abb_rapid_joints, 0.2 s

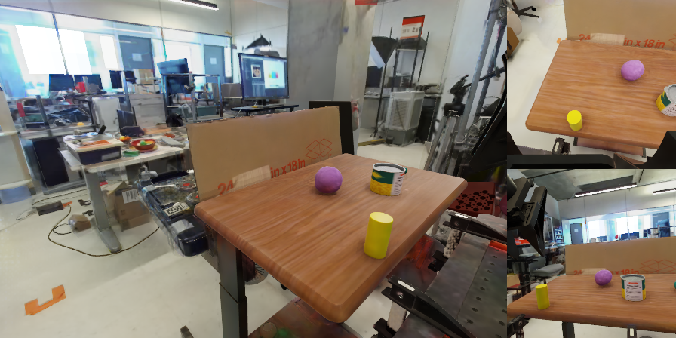R joints 12 63 47 -20 1 0, 316 63 157, 79 15 -59, 19 -98 1, 53. Camera 260 439 240, 75 -57 -33, -61 -80 -1
MoveAbsJ [11.8,63.0,46.8,-20.2,0.9,-0.2], vmax, fine, tool0;
g_MoveTo 53.3;

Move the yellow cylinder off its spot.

MoveAbsJ [14.7,65.7,39.5,-14.3,0.7,0.3], vmax, fine, tool0;
g_MoveTo 54.2;
